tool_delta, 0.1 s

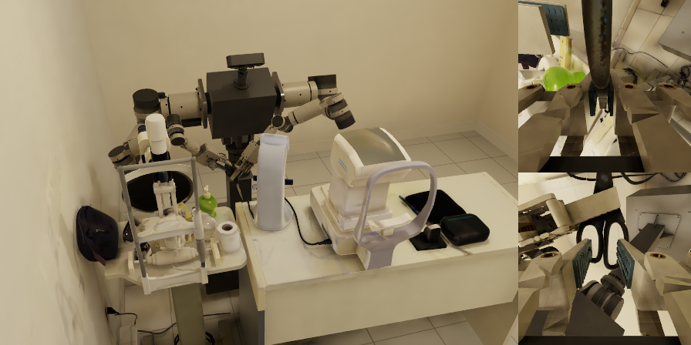R -145 1105 1668, 55 70 47, -78 62 -1, 27. L -107 1153 1649, -61 75 -27, 54 64 55, 9. Camera 1265, 0 56 83, 100 0 0

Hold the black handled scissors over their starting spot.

R500500498500500500499 L500500500500500500491
